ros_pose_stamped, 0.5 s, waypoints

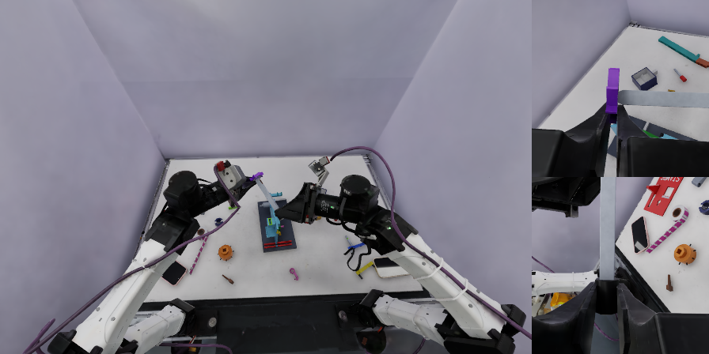R 214 -11 383, 38 90 -22, 48 -40 -78, 20. L 305 66 402, 52 -85 -4, -83 -49 -27, 8. Camera -55 41 878, 62 -2 -79, -4 -100 0
right_pose: {position: {x: 0.2143, y: -0.0106, z: 0.3832}, orientation: {x: -0.777, y: -0.091, z: -0.309, w: 0.541}}
right_gripper: {position: 0.0198}
left_pose: {position: {x: 0.3051, y: 0.0662, z: 0.4017}, orientation: {x: 0.575, y: -0.434, z: 0.646, w: 0.253}}
left_gripper: {position: 0.0077}

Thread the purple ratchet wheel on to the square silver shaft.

right_pose: {position: {x: 0.2164, y: -0.0102, z: 0.3856}, orientation: {x: -0.774, y: -0.089, z: -0.320, w: 0.540}}
right_gripper: {position: 0.0072}
left_pose: {position: {x: 0.3119, y: 0.0690, z: 0.4040}, orientation: {x: 0.576, y: -0.437, z: 0.645, w: 0.249}}
left_gripper: {position: 0.0000}
